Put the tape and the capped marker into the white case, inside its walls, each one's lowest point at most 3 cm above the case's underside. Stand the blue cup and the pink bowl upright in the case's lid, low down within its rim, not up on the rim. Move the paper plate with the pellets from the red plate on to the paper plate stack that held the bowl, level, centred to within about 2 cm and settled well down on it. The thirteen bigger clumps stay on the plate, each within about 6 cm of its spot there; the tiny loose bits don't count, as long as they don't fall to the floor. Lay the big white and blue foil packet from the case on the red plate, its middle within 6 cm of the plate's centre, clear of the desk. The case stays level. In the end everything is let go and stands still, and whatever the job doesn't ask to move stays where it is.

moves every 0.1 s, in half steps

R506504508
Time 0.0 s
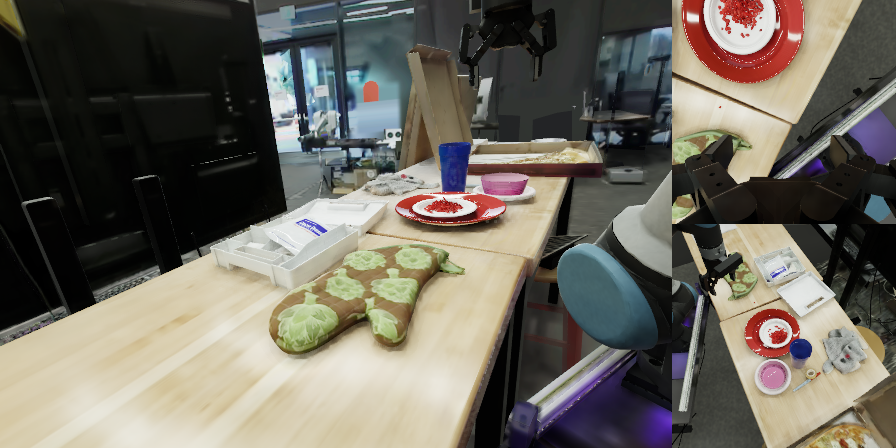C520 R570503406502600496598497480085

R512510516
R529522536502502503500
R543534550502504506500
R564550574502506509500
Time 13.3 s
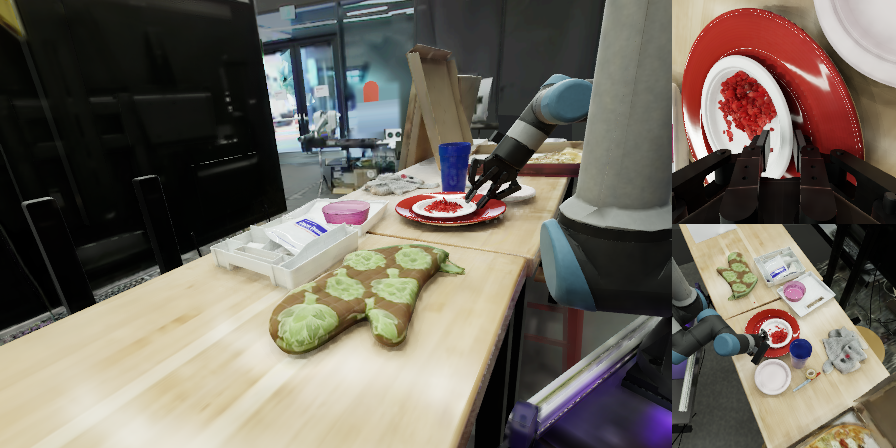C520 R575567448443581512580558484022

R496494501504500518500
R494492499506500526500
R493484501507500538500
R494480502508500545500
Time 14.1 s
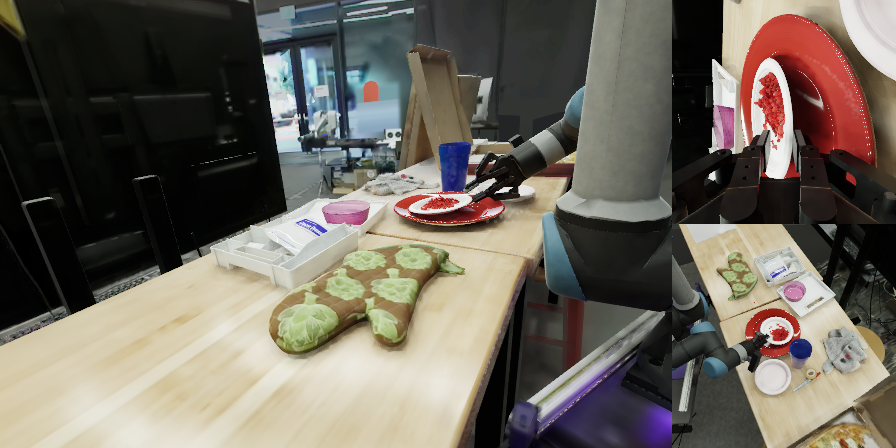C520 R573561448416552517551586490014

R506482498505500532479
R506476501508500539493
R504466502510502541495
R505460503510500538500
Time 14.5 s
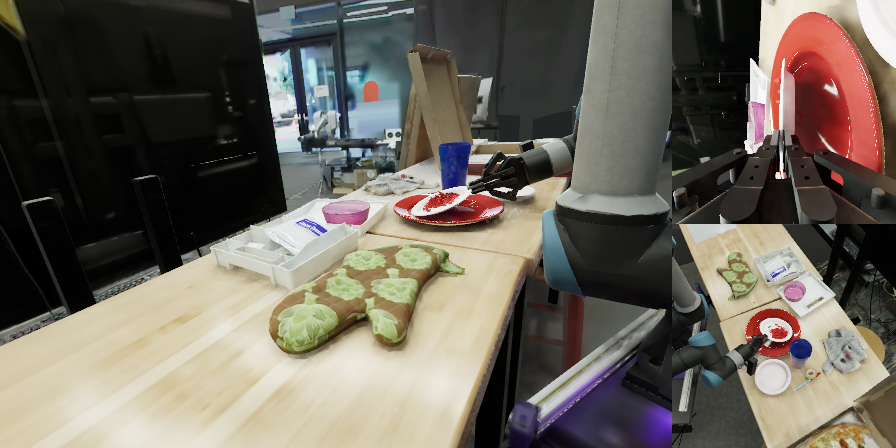C520 R573557448406530519529595494003

R515462506506500531500
R527468509505500522500
R554484513503500510497
R574492516
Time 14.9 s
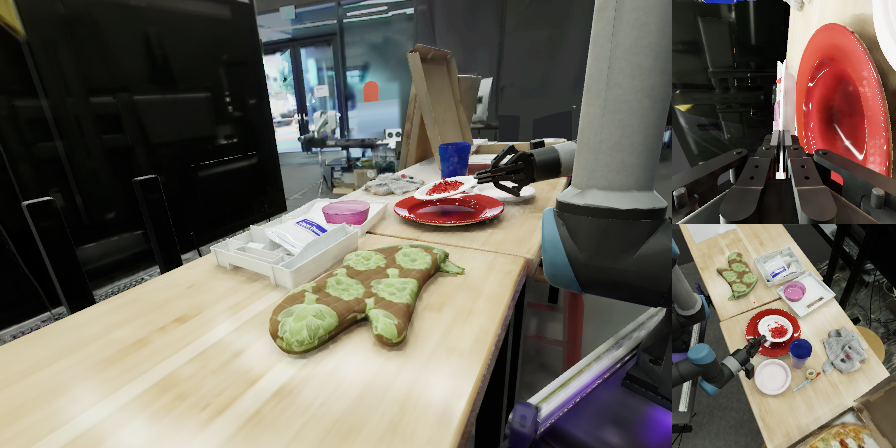C520 R579552449403517519517599496003

R600498520
R611498521
R621500527
R619500528
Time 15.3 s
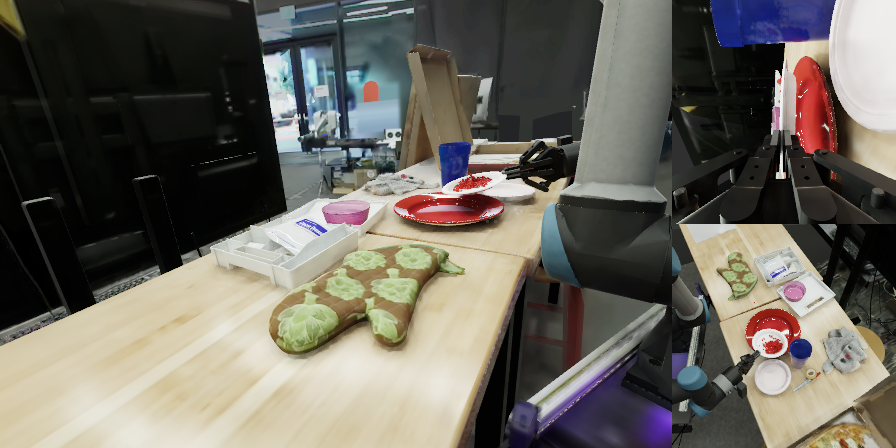C520 R598552453403517519517599497003

R613502543
R608502555
R593504569
R580502572
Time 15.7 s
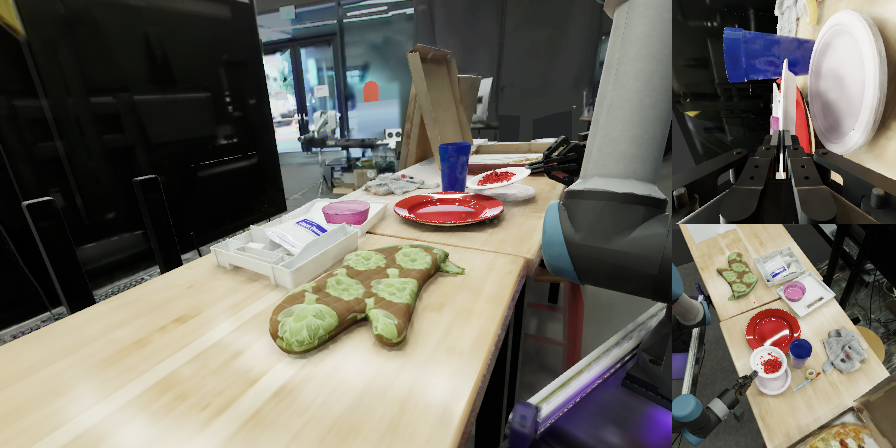C520 R616552463403517519517599497003

R558506561
R544510549
R521518527
R510520515
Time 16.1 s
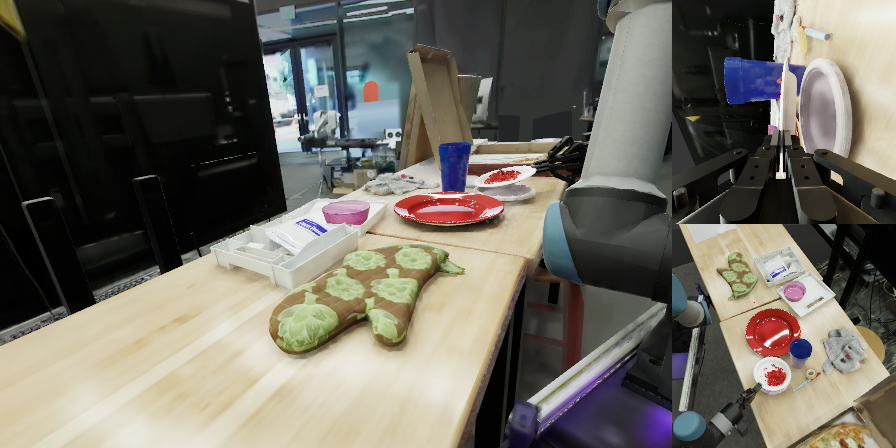C520 R623554471403517519517599497003

R500514503
R500506503
hold
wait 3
R500510500
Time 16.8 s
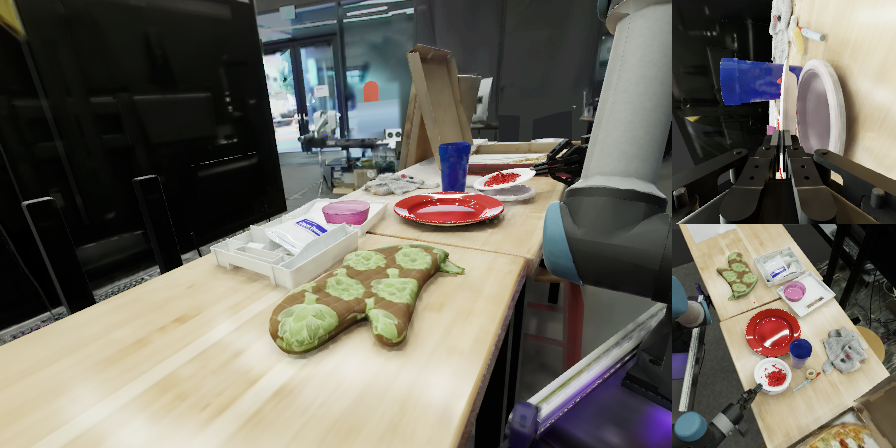C520 R623555471403517519517599497003

R500518500499500496497
R497524500499502496514
R497522500498500494509
R497512500500500497509
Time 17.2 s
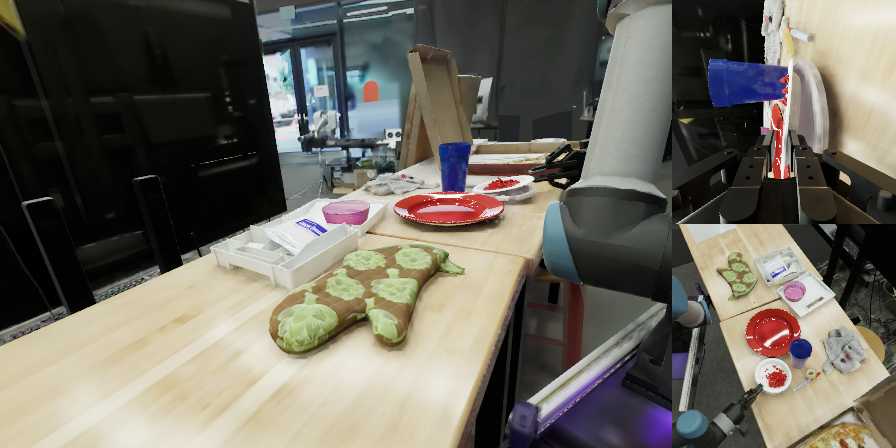C520 R623559471404520520519598496013

R499506498
R499502498499500496500
R499504498498500491500
R499506498495500481500
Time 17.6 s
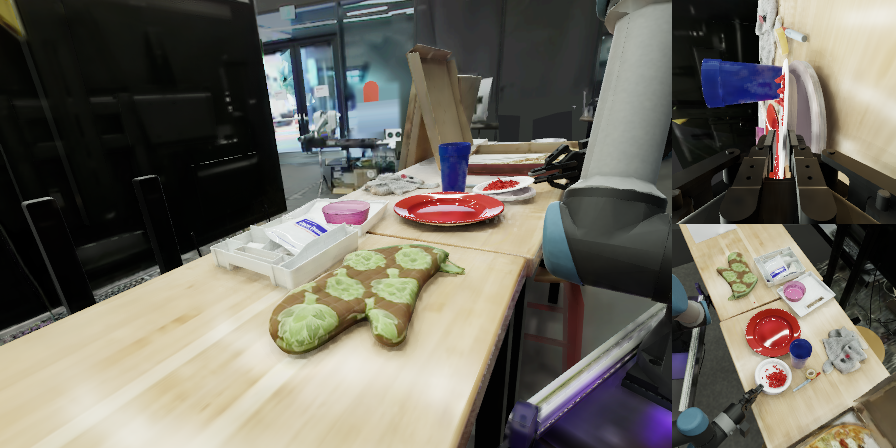C520 R623560471405523519523597495012

R499508498495500471500
R499508498493500465500
R499508498493500462500
R500506497493500465500
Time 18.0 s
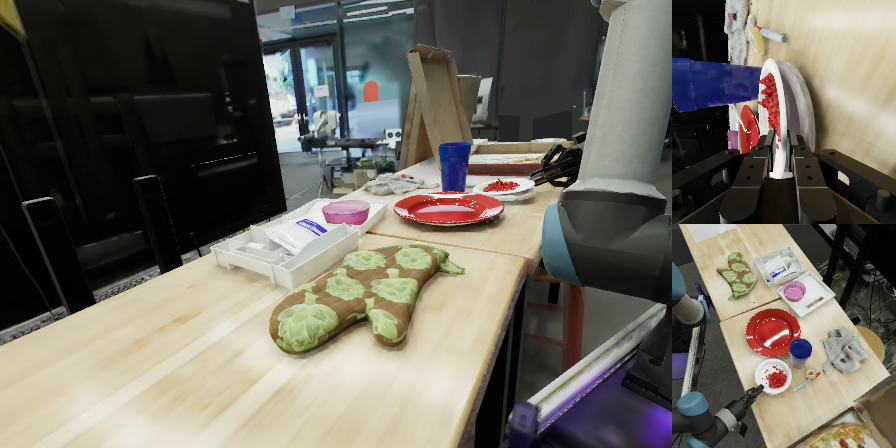C520 R623562471412544518543590491012

R503504495494500467500
R509502495495500471500
R511500494496500472500
R516498495496500475500
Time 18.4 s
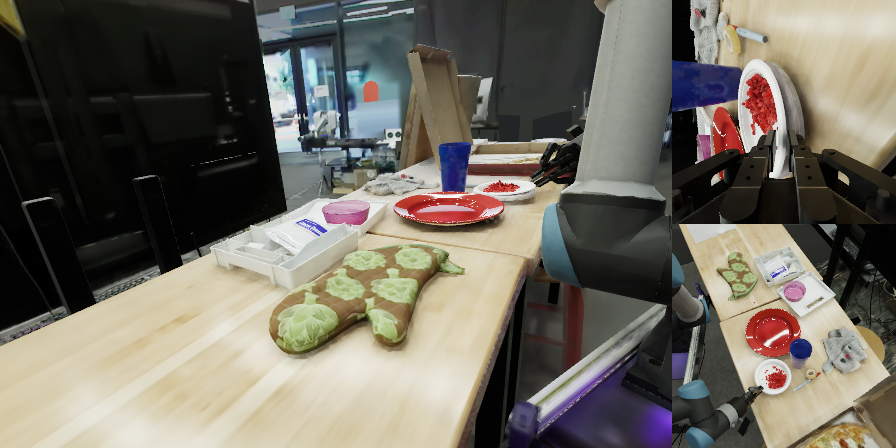C520 R625563471421559516558580488012

R518498494495500478500
R519500495496500482500
R516498495499498486500
R510496497501498492500
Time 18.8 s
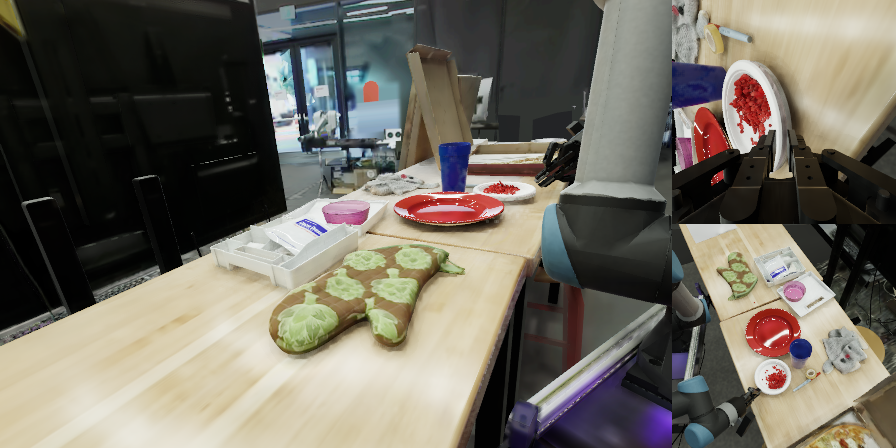C520 R628564470428567514566574486012

R505496496
R500496500
R500496500
R502494499
R502494499
hold
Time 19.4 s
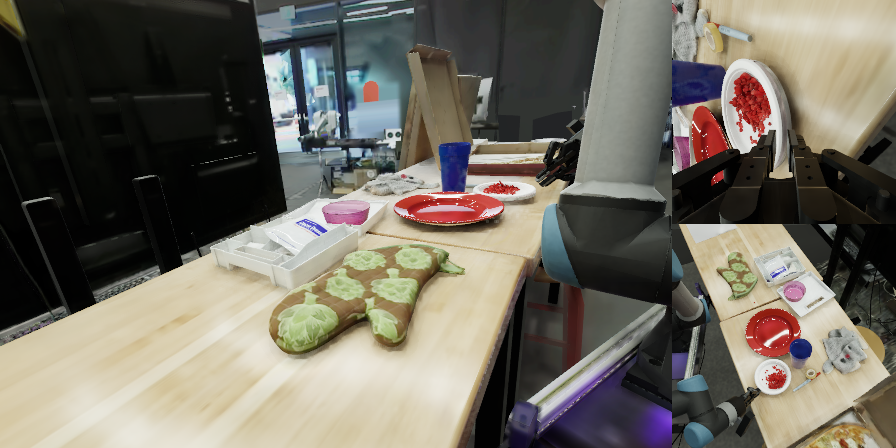C520 R628563470428568515567573487012

hold
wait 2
R507492499
R512484498
R514458499498500494500
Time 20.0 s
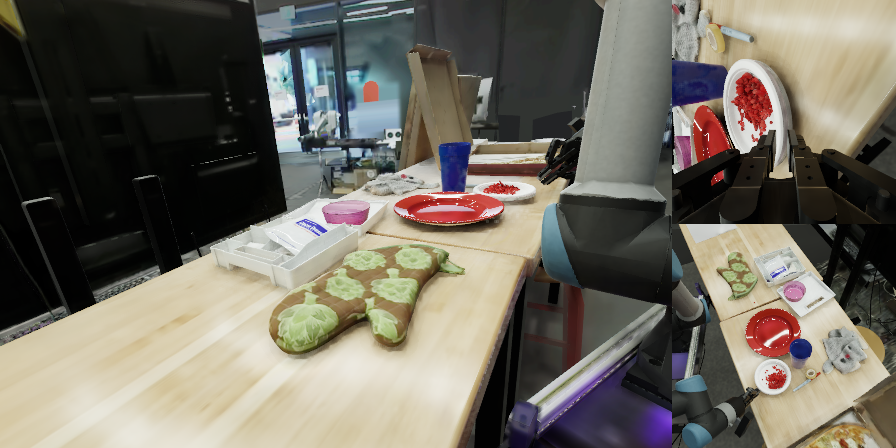C520 R629562470428568514567573487012

R511438501497502490500
R485414510496502475500
R457408519494500464500
R430398528493500452500
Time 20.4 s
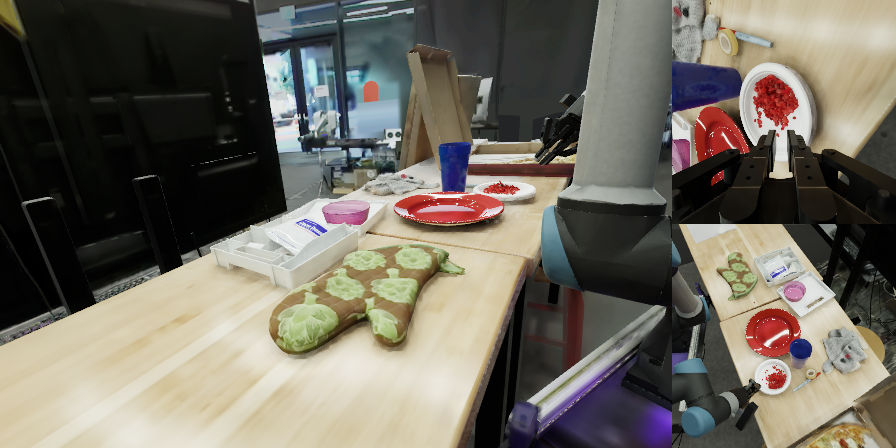C520 R625547471441580512578560484012

R421394532490500449500
R407402538489504447500
R398414542487506449500
R386442547488512453522
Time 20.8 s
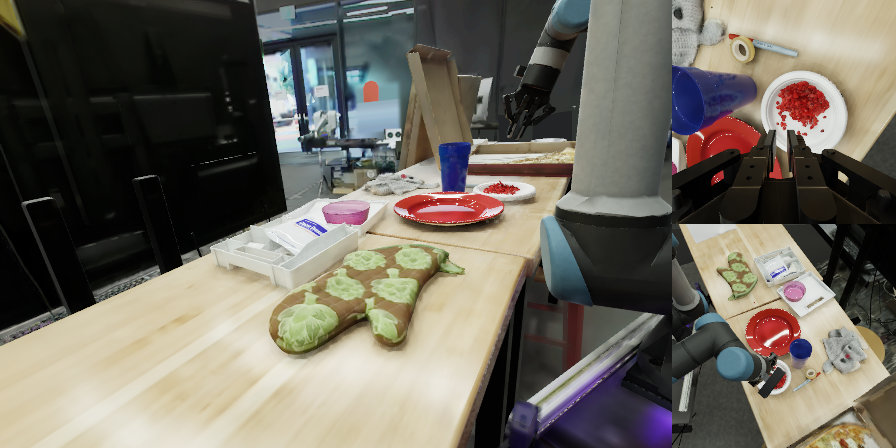C520 R611532477466594507591535479012

R380462549489516457522
R392492545491516469522
R409504539493516475509
R440510527496510485500
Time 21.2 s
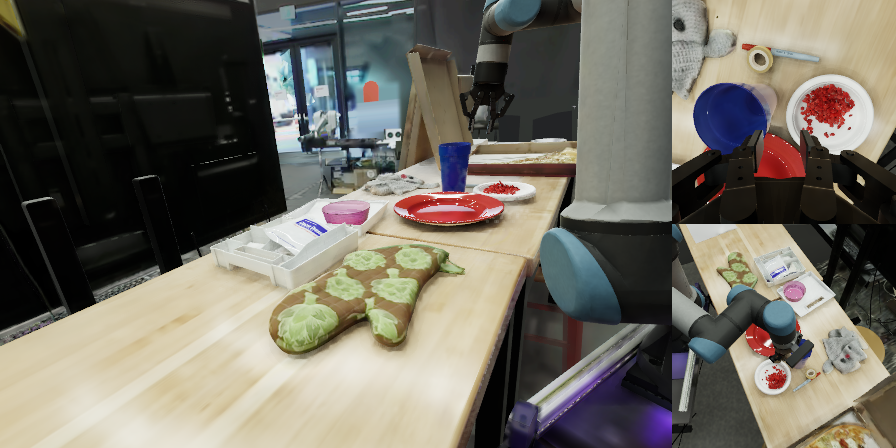C520 R592528484488599504594513469034

R459508520497508490500
R483506511
R491504507
R498504504
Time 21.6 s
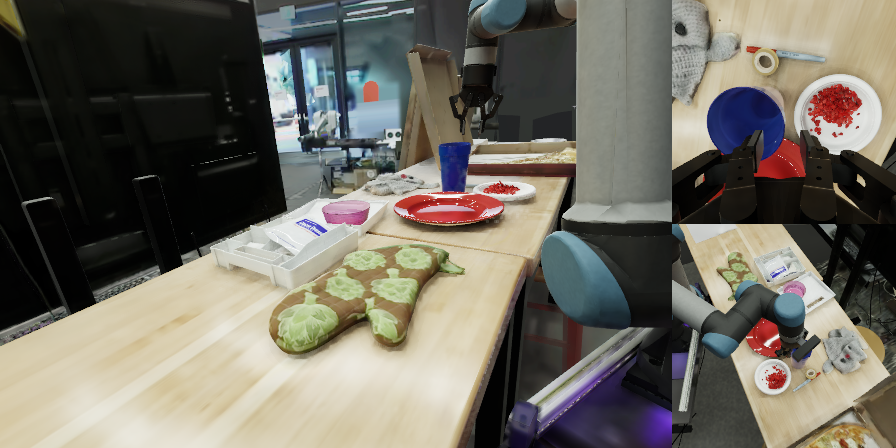C520 R587528486493600503593508465034

R498504504
R498504504
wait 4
R500510500
R501522502
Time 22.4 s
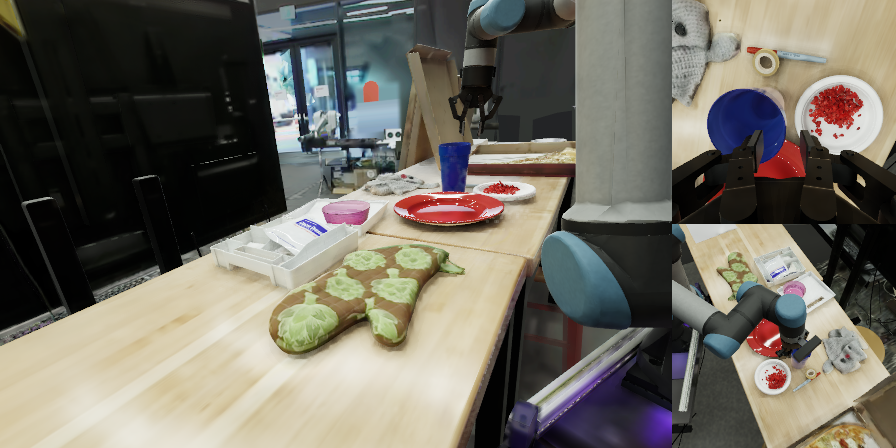C520 R587529487493600503594508465034

R501544502
R500560503
R500558500
R498546501
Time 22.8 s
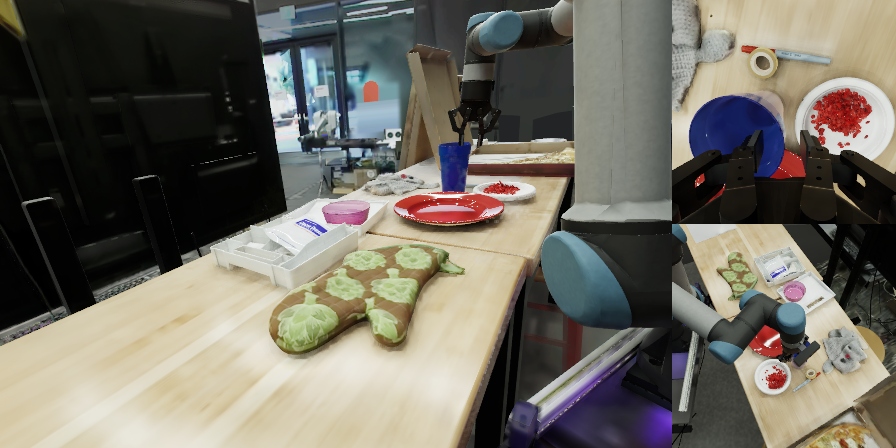C520 R587538488493600503594508466034

R500524500
R500512500
R500504497
R500504497
R500504497
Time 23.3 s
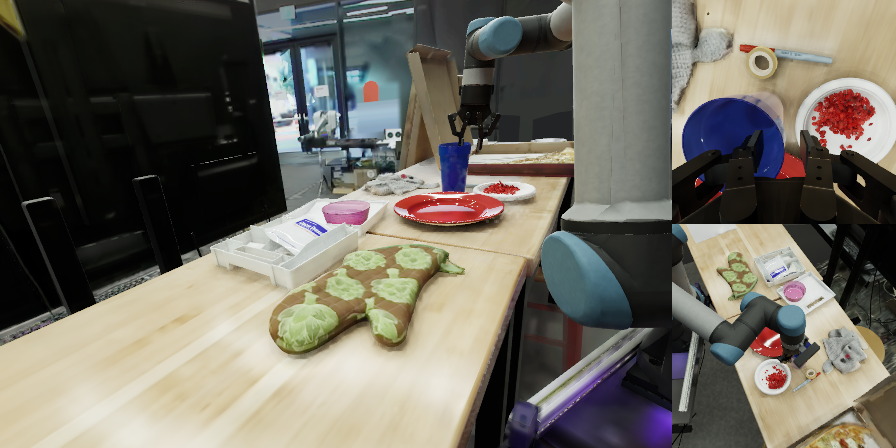C520 R587540488493600503594508466034

hold
hold
hold
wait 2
R500498500500500500466
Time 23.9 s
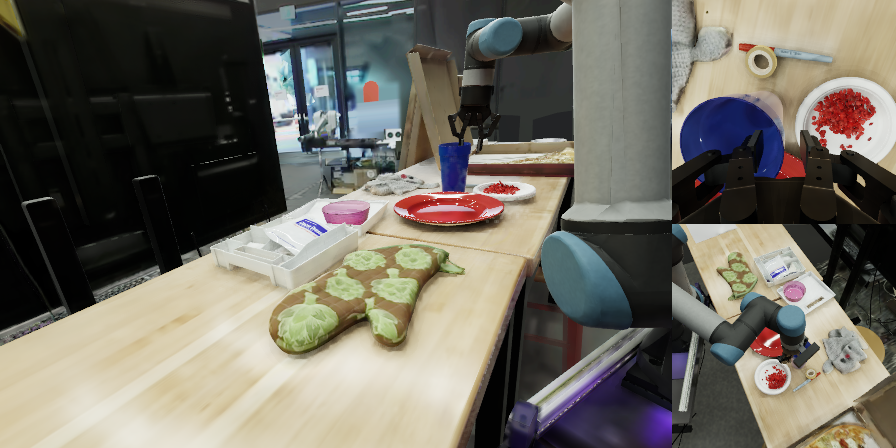C520 R587540487493600502594508465033

R500498500500500500466
R500498500500500500467
R500498500500500500482
R500498500500500500494
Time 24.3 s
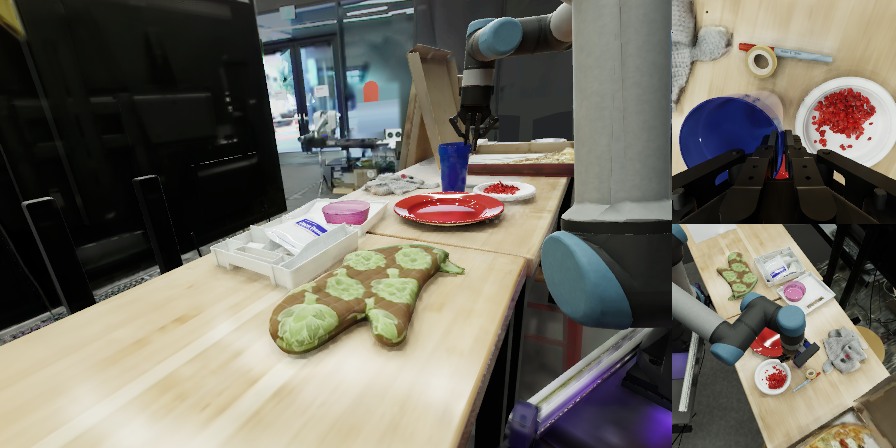C520 R587540487493600502594508465006

R500498500500500500494
R501488502500500500494
R501476502
R496448501
R492426499
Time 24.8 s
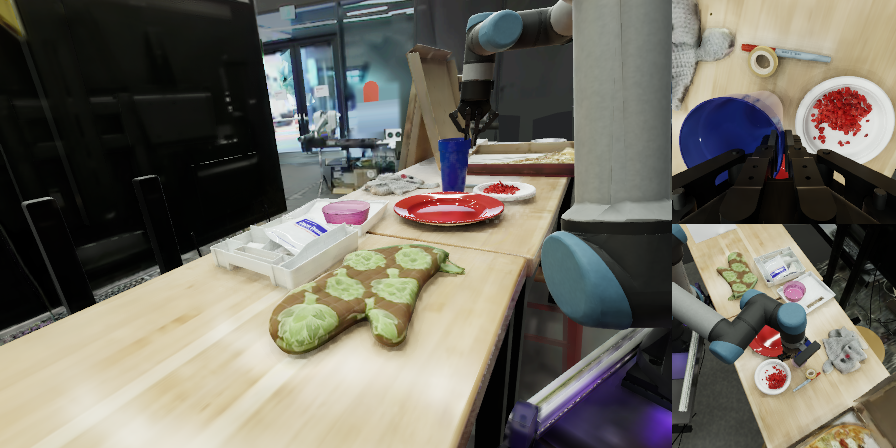C520 R586535487492600502594508465006

R465426492
R442442485
R400468474
R378482469
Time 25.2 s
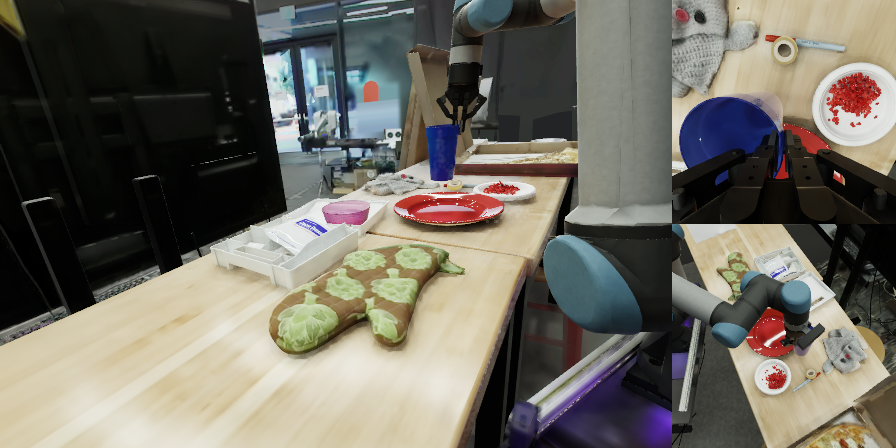C520 R574527484492600502593508465006

R361492463
R358494462
R356494461
R356496464
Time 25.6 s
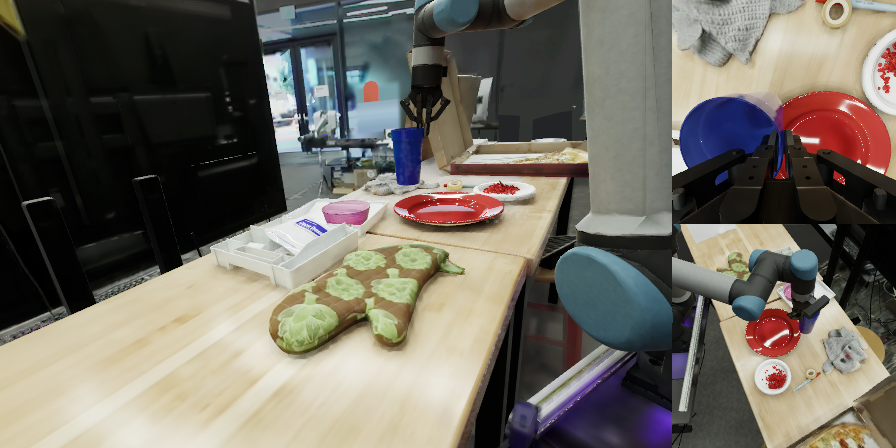C520 R549526477492600502594508465006

R356498464
R356498466
R355500465
R356500464
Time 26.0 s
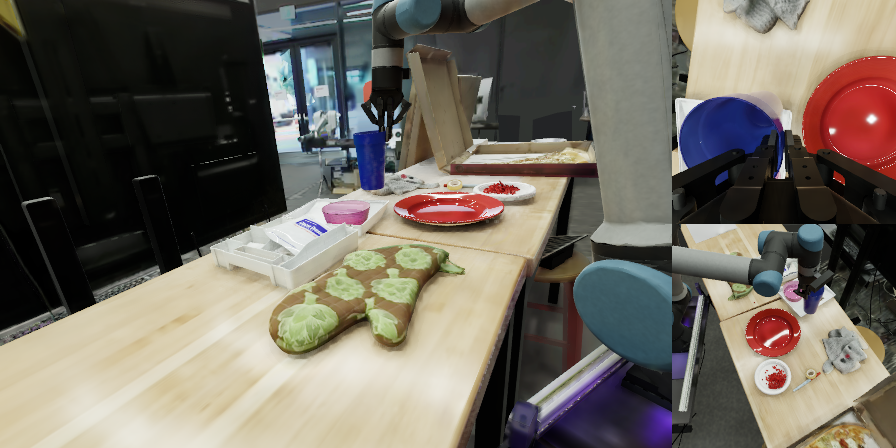C520 R523525471492600502593508465006

R356500464
R356500464
R366504466
R375506469
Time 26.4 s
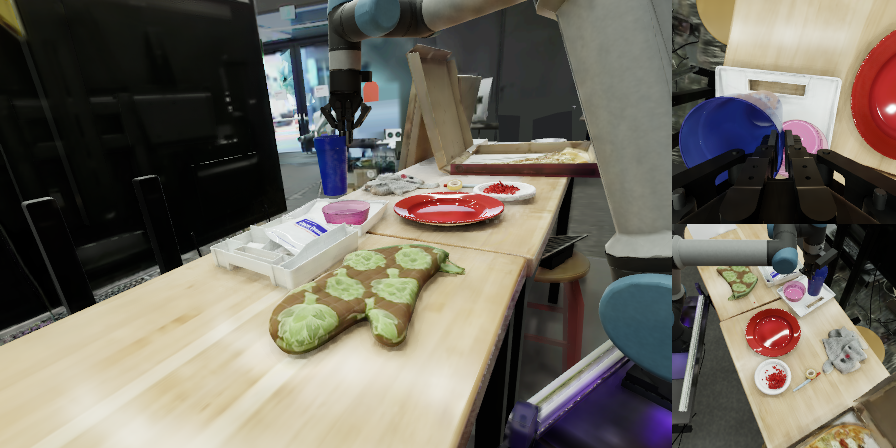C520 R498525464492600503593508465006

R409524478
R434542484
R471550492
R485542497
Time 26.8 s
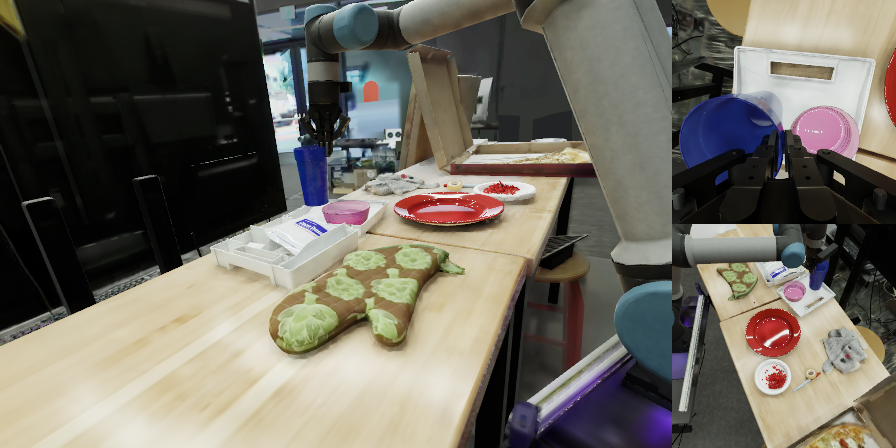C520 R487530461492600503593508465006

R497526500
R497516500
R499508498
R499508498
R499508498
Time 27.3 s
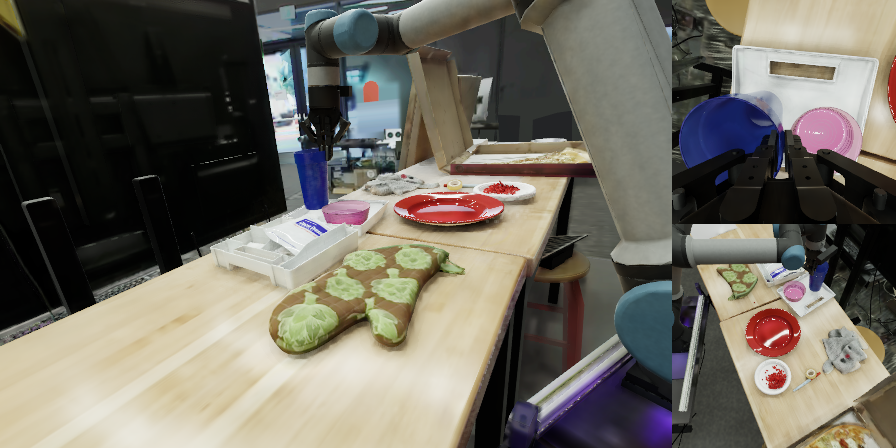C520 R487532461492600503593508465006

R499508498
R500504500
hold
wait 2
R498514501
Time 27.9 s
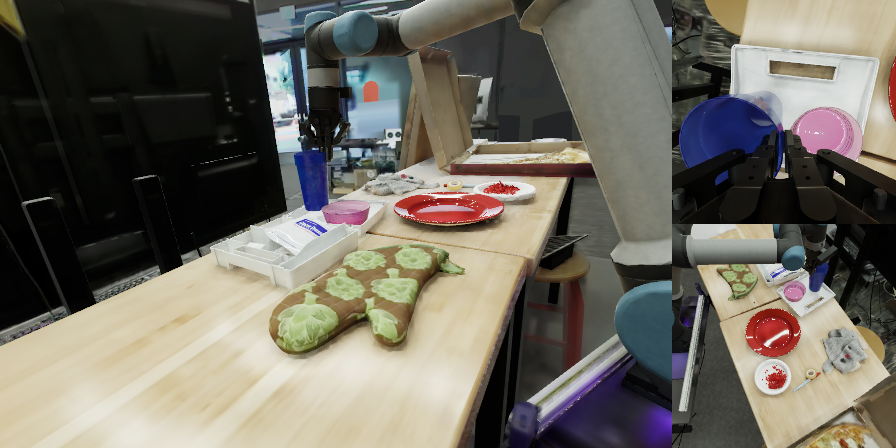C520 R487533461492600502594508465006

R497526502
R497534502
R498534501
R498522501
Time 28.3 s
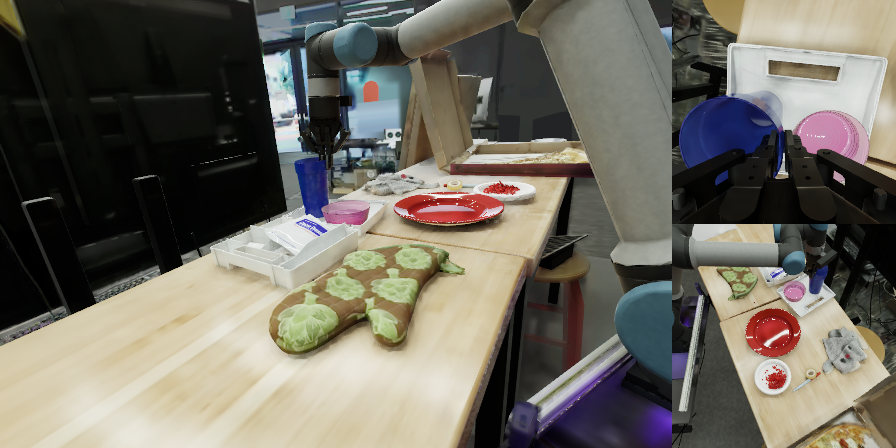C520 R487538462493600502594508465006

R500510500
R500500500500500500516
R500498500500500500516
R500496500500500500516
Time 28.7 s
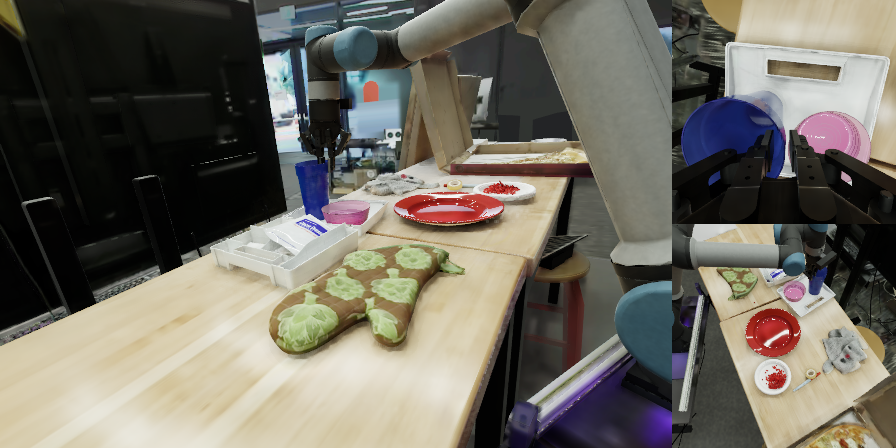C520 R487539462493600502594508465018

R500496500500500500506
hold
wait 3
R500488500
R500480500
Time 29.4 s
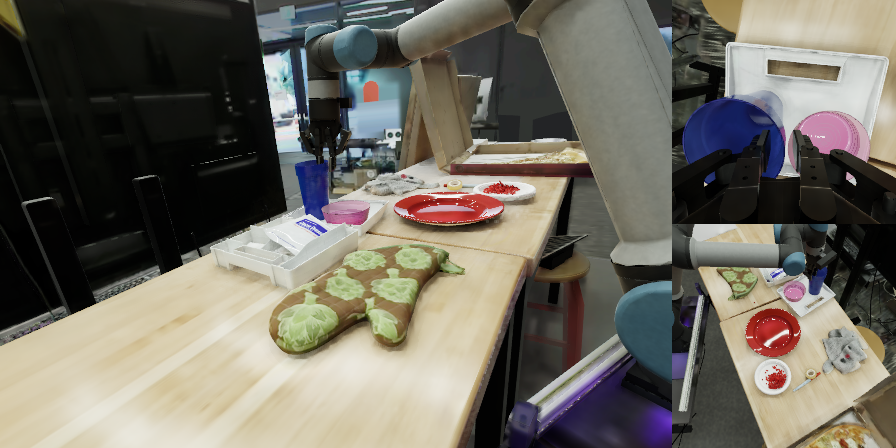C520 R487539462493600502594508465021

R498460491500500497500
R496448485499500496500
R482452458494500487500
R472470438489500480500
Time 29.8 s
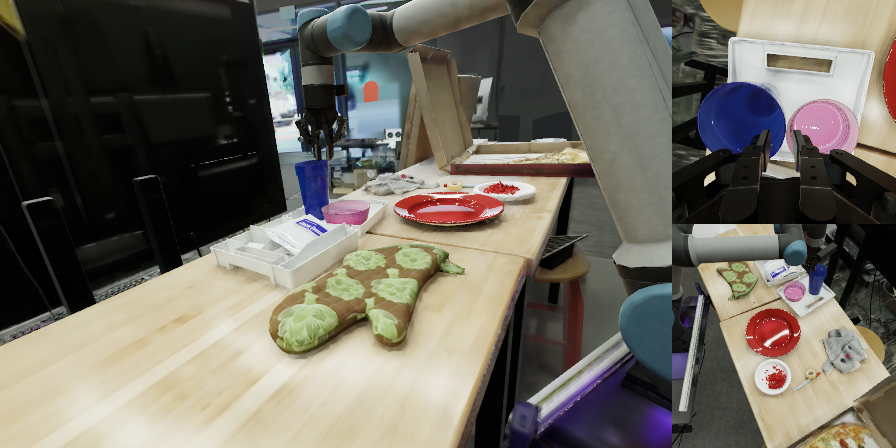C520 R485531457498600500594502465021

R452494408482502468500
R444508394479504463500
R438534386479512461500
R440552389482516461500
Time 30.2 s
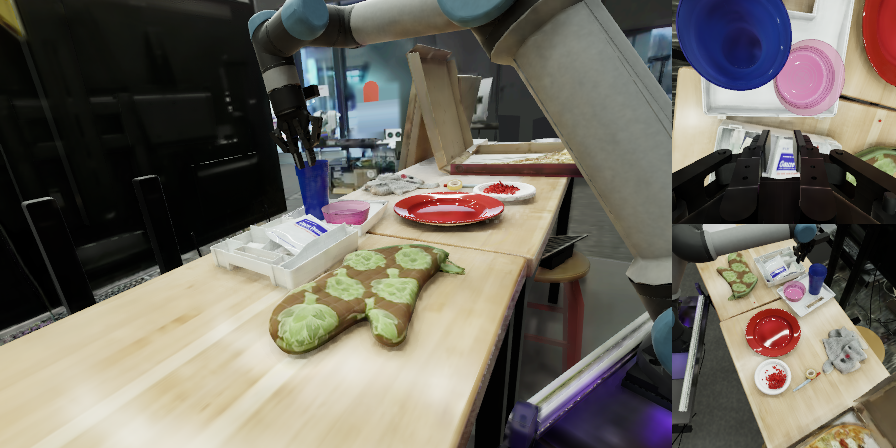C520 R476532441517598488591480464021

R445566395483520460500
R446568400485520461500
R456560415488518466500
R462552430490516472500
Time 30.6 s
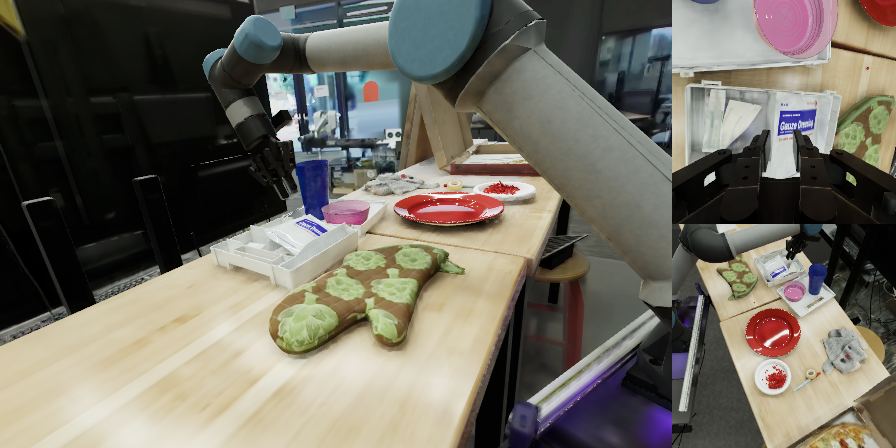C520 R467543422538589476578455456021

R476534453494510482500
R482526468496506488500
R492512486
R496508495
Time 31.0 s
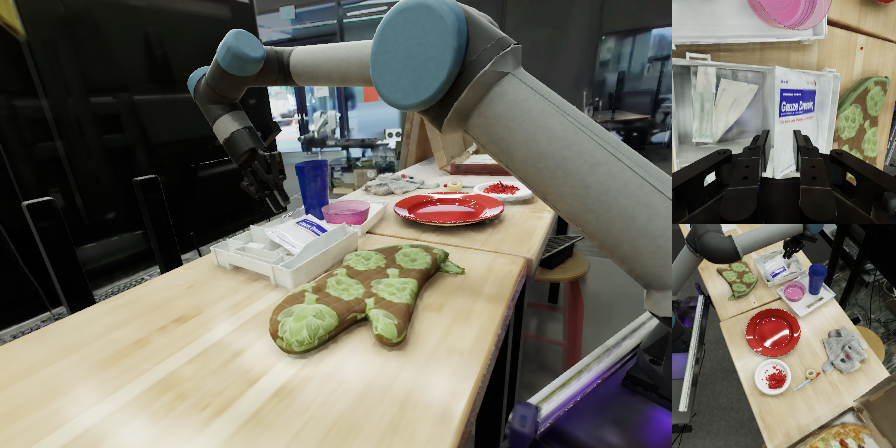C520 R463548416545585472571447454021

hold
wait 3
R504510499
R509518498500502500500
R518534494500504500500
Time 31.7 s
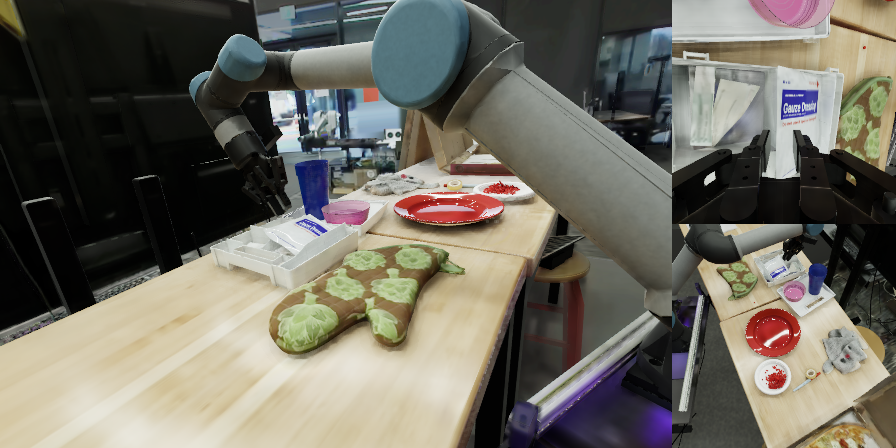C520 R464551415545585471571447454021

R524542491500506500500
R524536491
R518524494
R508506497
